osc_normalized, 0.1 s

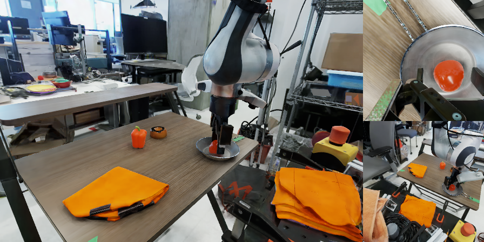R 544 -100 23, -1 0 -100, -72 69 1, 72. Camera 253 411 331, 61 -70 -37, -74 -67 5

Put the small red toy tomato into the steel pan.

[0.001, 0.001, 0.129, 0.000, 0.000, 0.000, -0.63]
